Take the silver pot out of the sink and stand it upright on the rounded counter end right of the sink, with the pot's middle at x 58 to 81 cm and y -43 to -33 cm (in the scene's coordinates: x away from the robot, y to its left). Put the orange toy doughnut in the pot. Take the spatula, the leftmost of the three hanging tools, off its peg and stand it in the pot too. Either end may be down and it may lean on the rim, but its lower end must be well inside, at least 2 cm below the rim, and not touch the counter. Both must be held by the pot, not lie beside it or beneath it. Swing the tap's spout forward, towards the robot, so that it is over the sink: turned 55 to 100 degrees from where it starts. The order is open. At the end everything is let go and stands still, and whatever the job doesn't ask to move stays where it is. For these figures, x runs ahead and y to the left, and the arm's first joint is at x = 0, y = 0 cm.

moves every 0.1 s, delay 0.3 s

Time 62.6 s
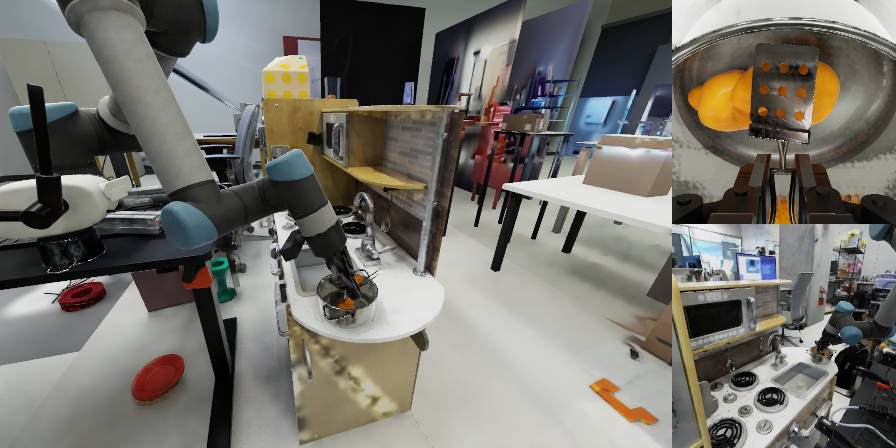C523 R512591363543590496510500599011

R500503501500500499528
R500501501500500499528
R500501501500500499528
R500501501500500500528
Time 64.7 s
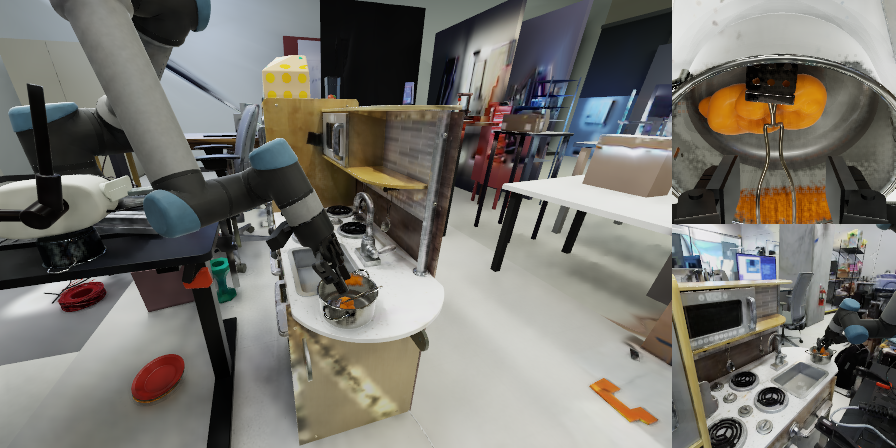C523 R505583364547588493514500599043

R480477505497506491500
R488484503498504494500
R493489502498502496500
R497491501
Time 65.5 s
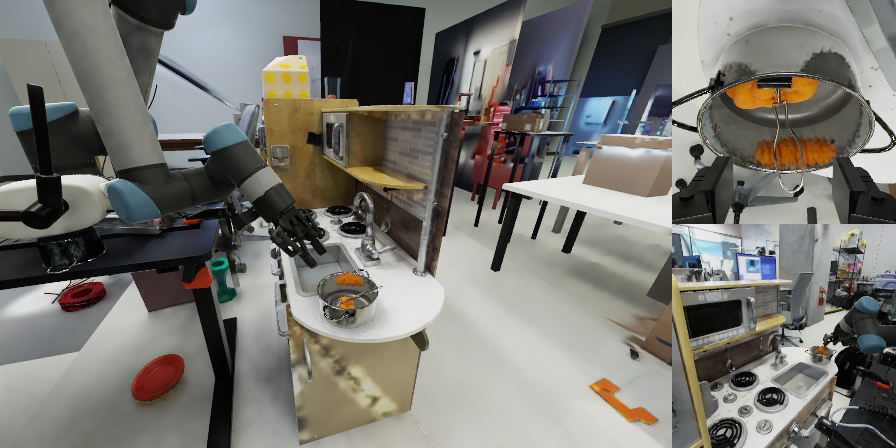C523 R492571368561578483526500596046

R501495499
R501496500
R500498500
hold
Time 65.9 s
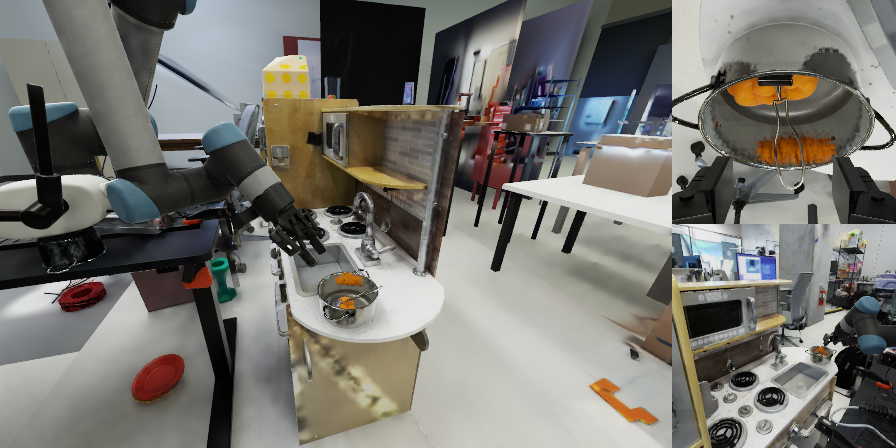C523 R492571368561577483526501596046

hold
hold
hold
R503501508
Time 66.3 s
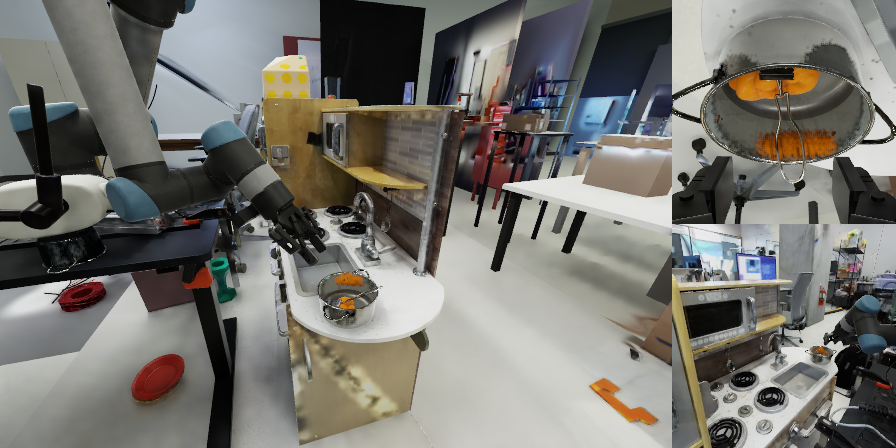C523 R492570368562577482526501596046

R511501528500501501500
R522500559500502501500
R531498595499503500500
R535495628498504498500
R527496609498503498500
R523494626498504496500
R516491636499504494500
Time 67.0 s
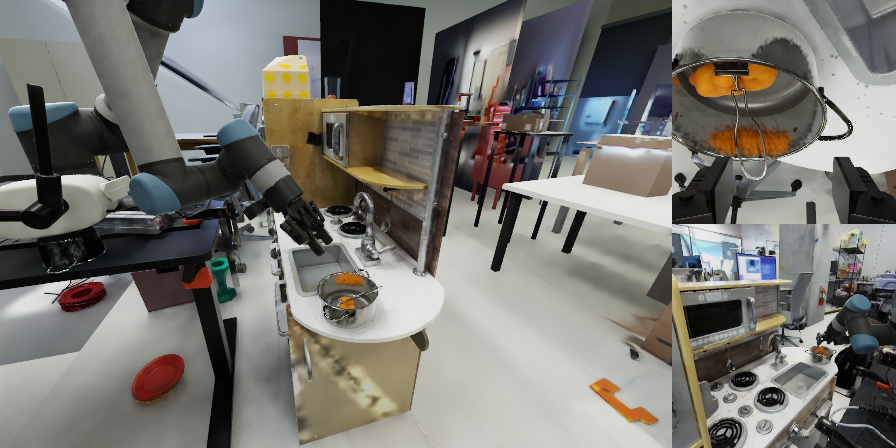C523 R497569380561577481528501596046

R510494610499503495500
R504492616500503493500
R498492607500503493500
R496493591500502494500
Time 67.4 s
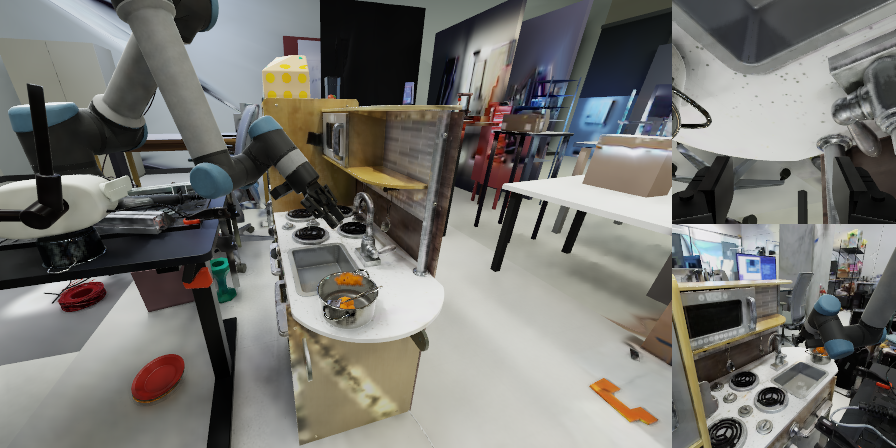C523 R503566409563574478531502595046

R496496565500502496500
R496499540
R497502522
R498503511
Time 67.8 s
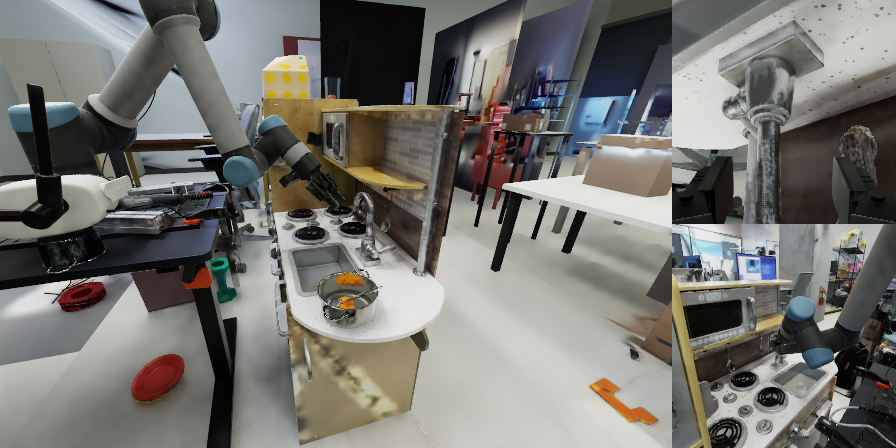C523 R503564435567570476534500594046

R499504505
R500504503
R500504501
R500504500
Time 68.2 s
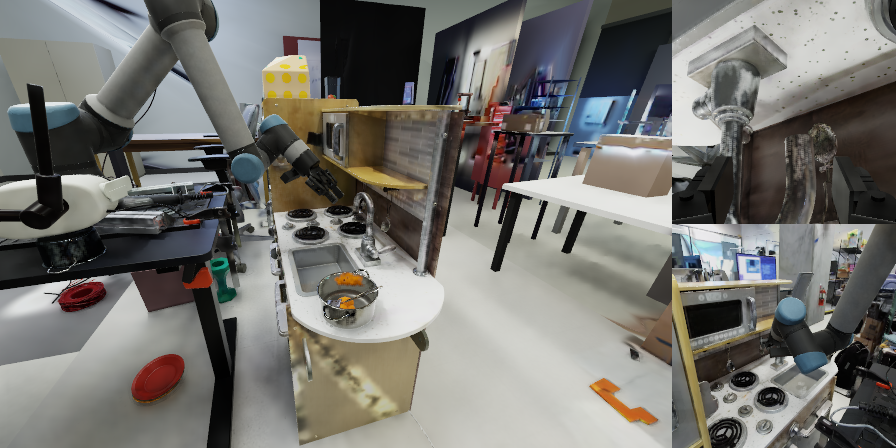C523 R503562442568569475534500594046

R500503500
hold
hold
hold
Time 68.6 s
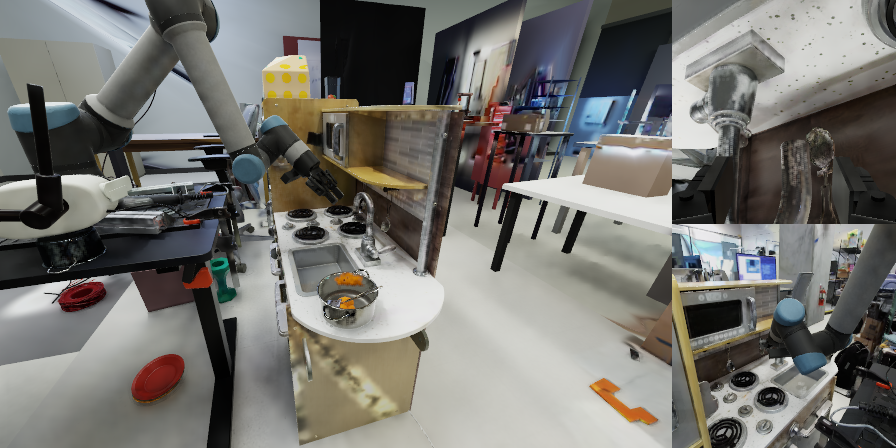C523 R503563443568569475534500594046

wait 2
R505501498
R511503497500500499500
R516506496
R519508496499500498500
R517507496
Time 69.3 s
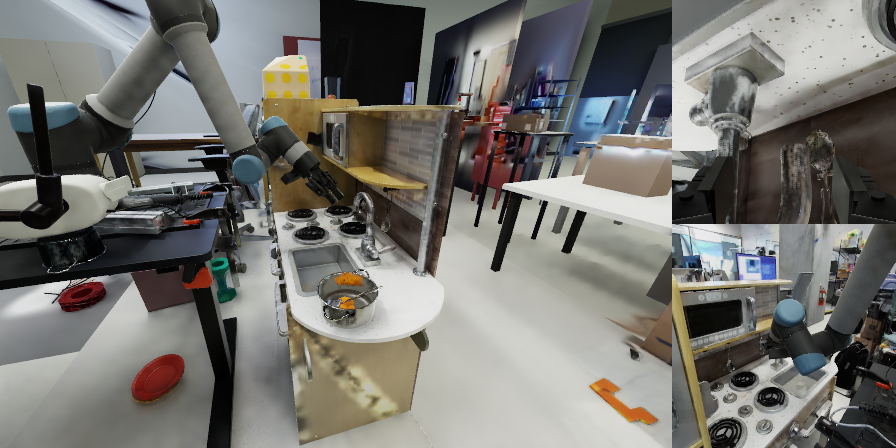C523 R503564443567570475534500594046

R518507496
R519508495499500498500
R520508495
R521509495
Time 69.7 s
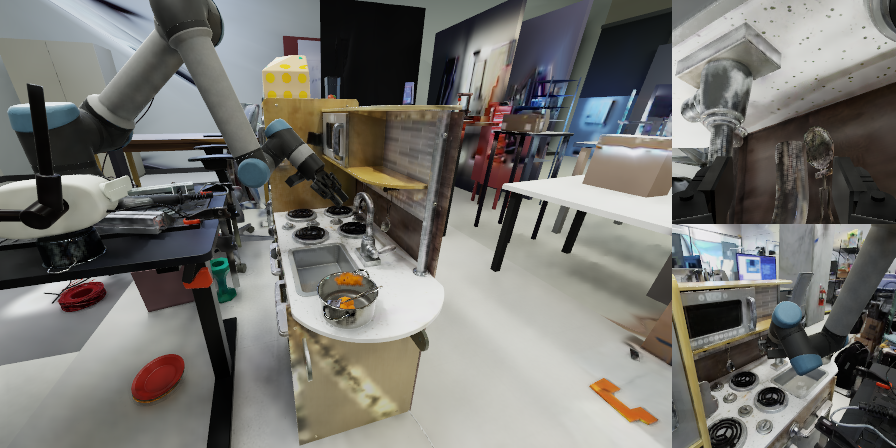C523 R507566442568569475534500594046

R517507495
R517509495
R516512494
R516514494
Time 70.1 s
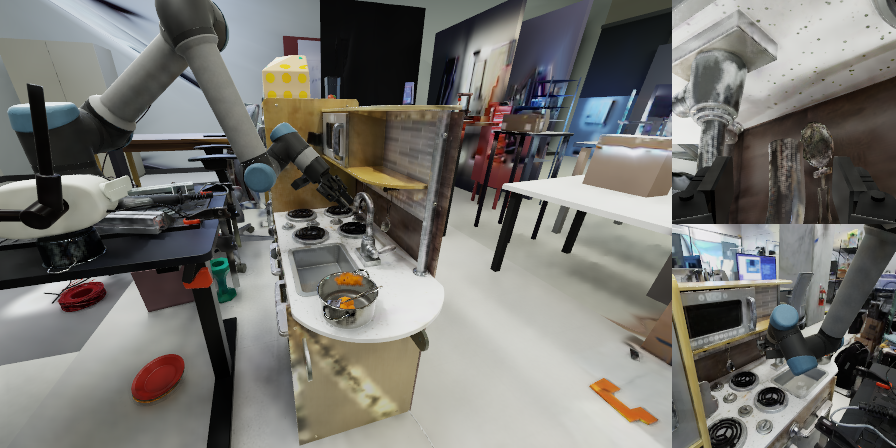C523 R512567441569568475534500594046

R517516493
R517517493
R513513494
R505509491500498501500
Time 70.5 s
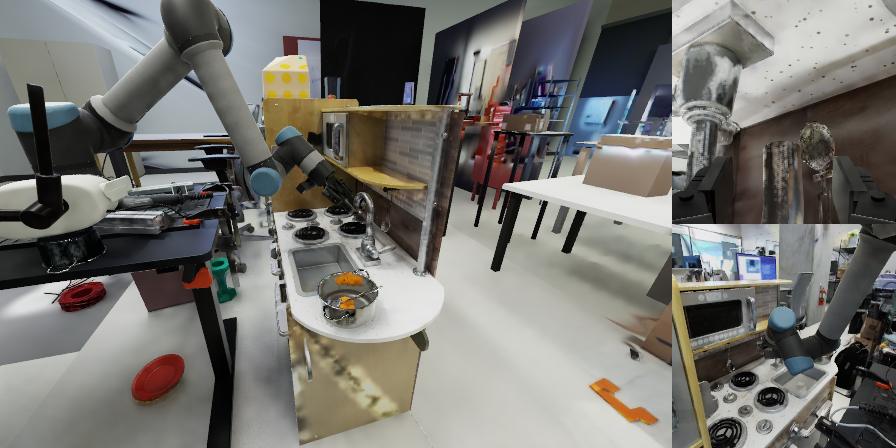C523 R515570440569567475534500594046

R496506489501497502500
R490503486501496503500
R486502484501496503500
R484499483501495504500
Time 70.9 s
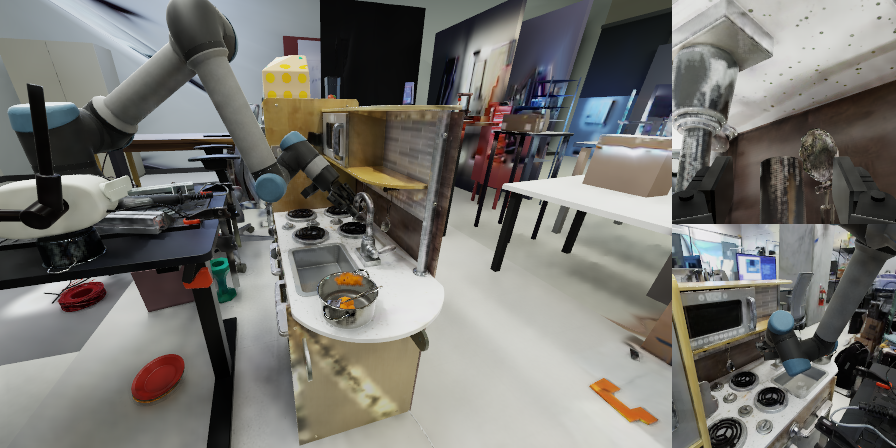C523 R519573439569567475534500594046

R484497483501495504500
R485496482502495504500
R486495480502494504500
R486495479502494505500
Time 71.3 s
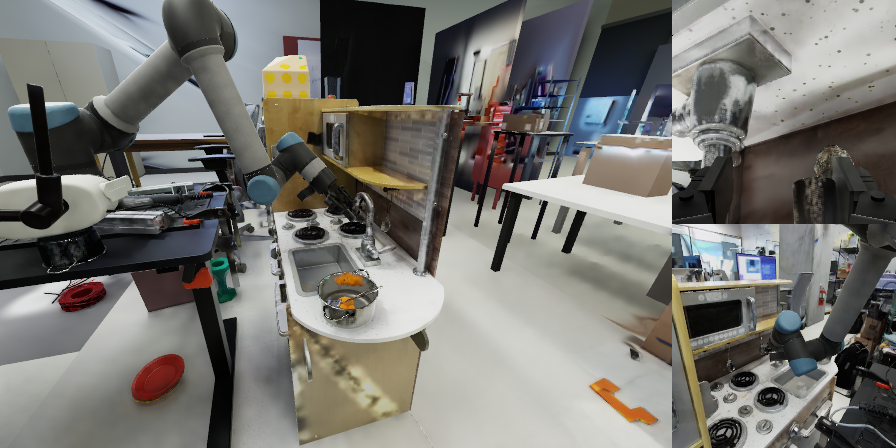C523 R515575435568570478530500595046

R487495479502494505500
R488496480501494505500
R490496479501494505500
R492496478501494505500
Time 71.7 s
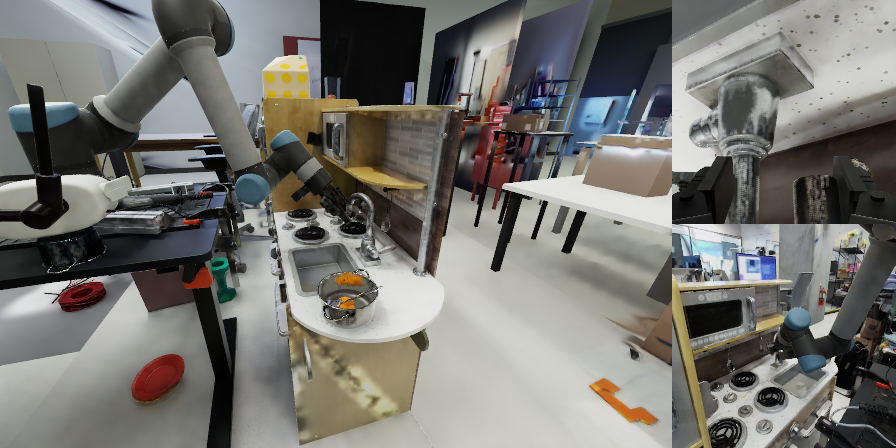C523 R512575431566573483526500597046

R494496477501494505500
R494496476501494505500
R495495477501494505500
R498495476501494505500
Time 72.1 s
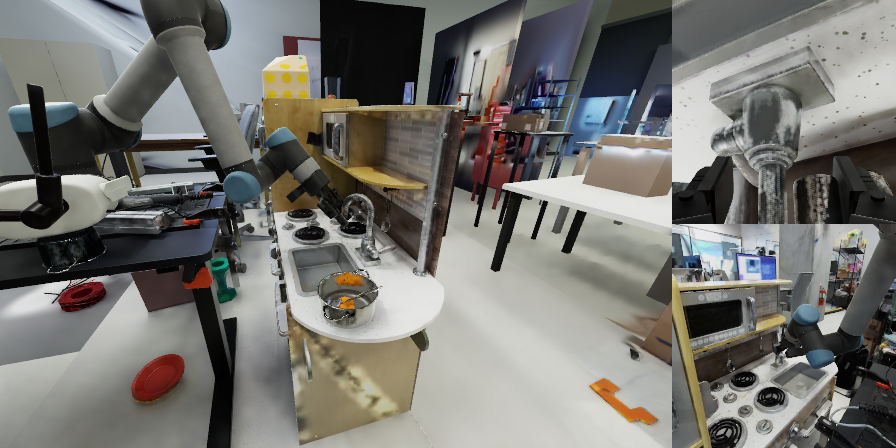C523 R509575426563576487521500598046

R500495476501494505500
R502496476501494505500
R503496475501494505500
R504496476501494505500
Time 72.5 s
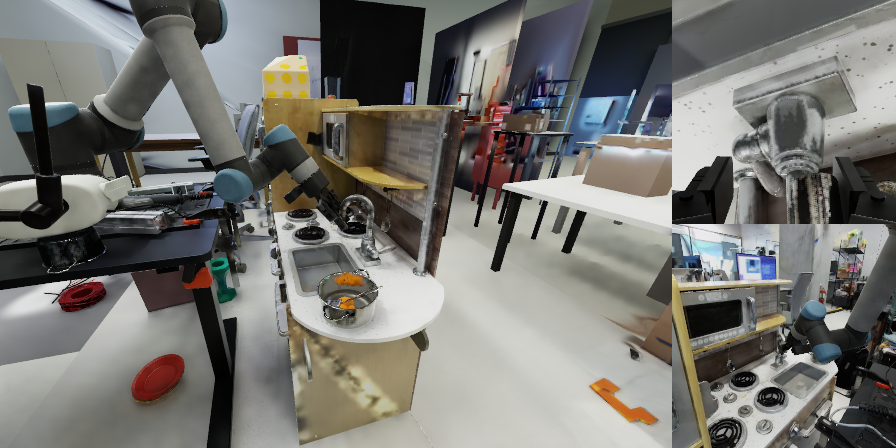C523 R508575421560579491516500599046

R498487486500495504500
R493478496500497502500
R481462503
R471449506
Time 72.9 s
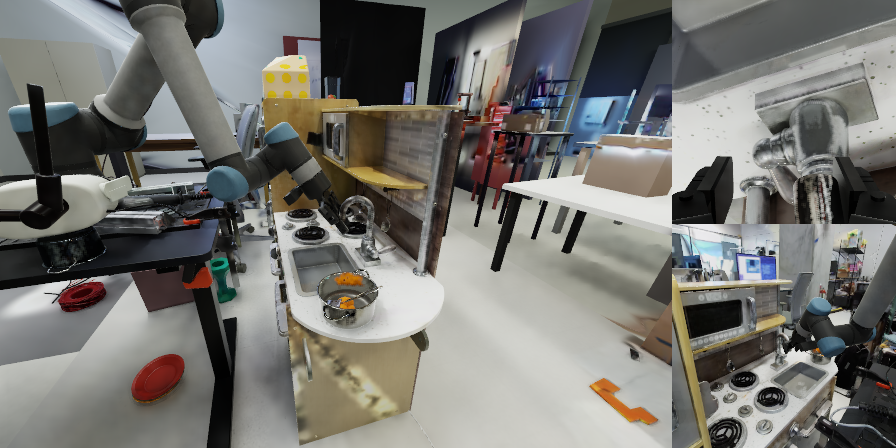C523 R508575415557582494511500599046

R466442506500500500539
R464440505500500500539
R470451503500500500539
R477462502500500499539
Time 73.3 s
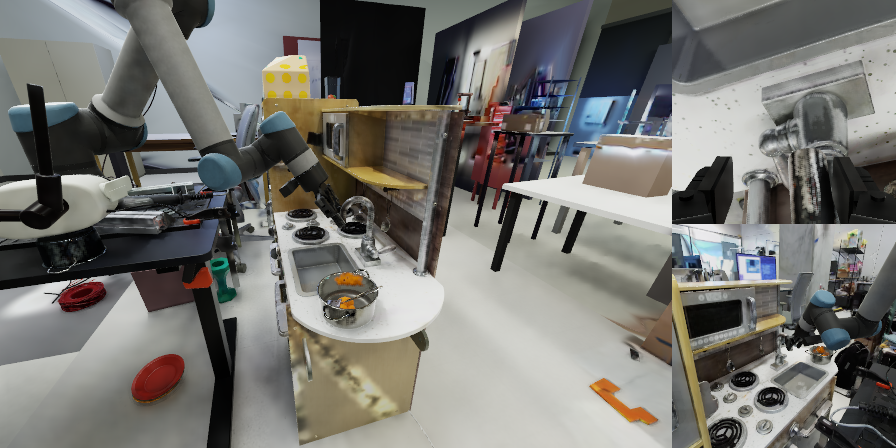C523 R504568415555583495509500600046

R484474501500500499524
R490483500500500499509
R494489500
R497492499
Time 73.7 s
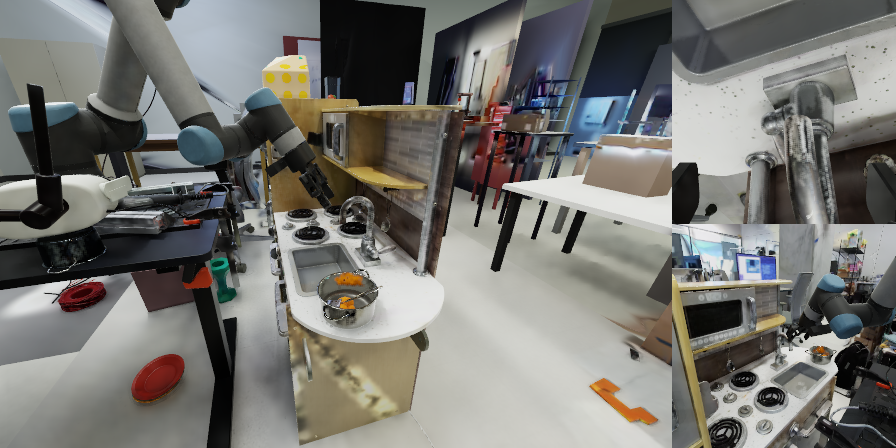C523 R497557416555583496509500600080

R498494499
R499496499
R500497499
hold
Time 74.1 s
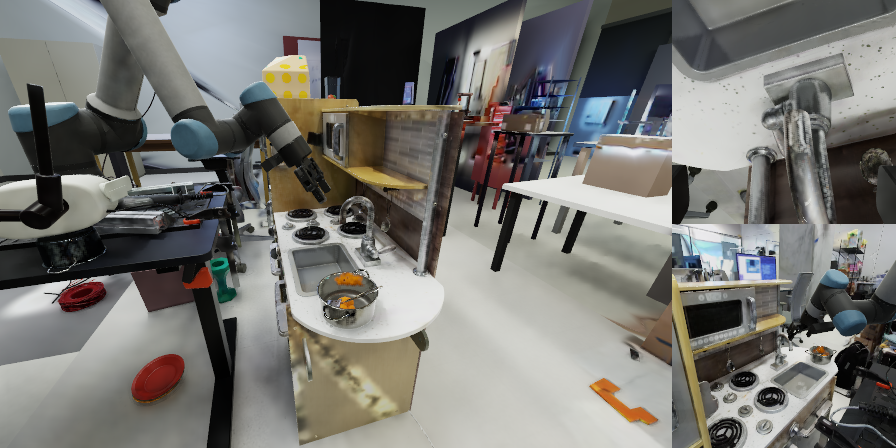C523 R495554417556583496509499600085

hold
hold
hold
hold
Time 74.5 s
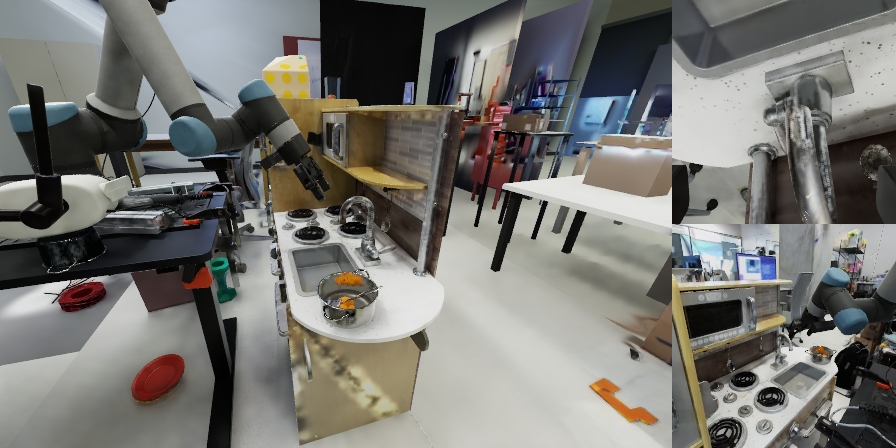C523 R495553416556583496509500600085

hold
hold
hold
hold
hold
R500502501
R499502501
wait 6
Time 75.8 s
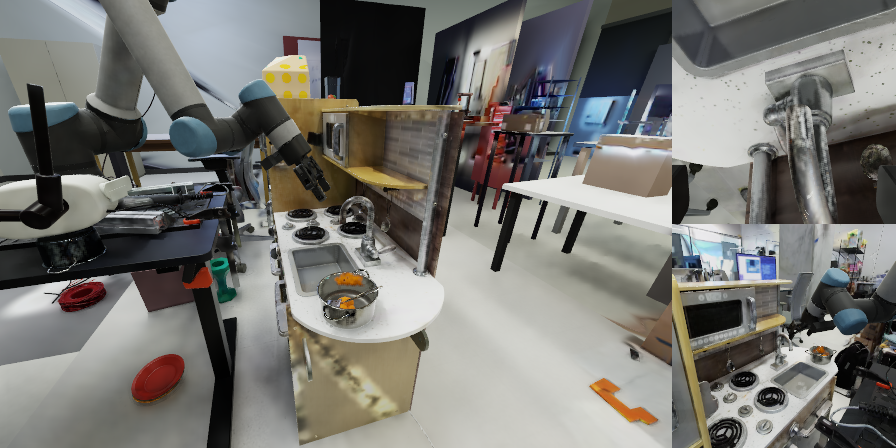C523 R495553416556583496509500600085

hold
hold
hold
hold
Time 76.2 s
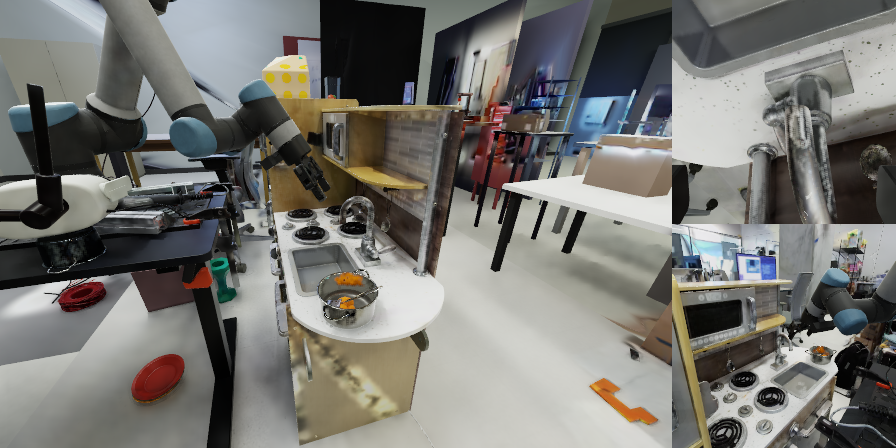C523 R495553416556583496509500600085

hold
hold
hold
hold
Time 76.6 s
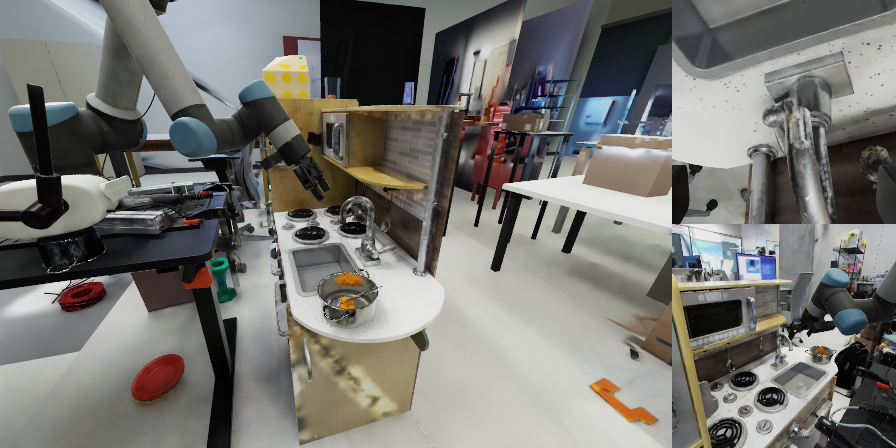C523 R495553416556583496509500600085

done
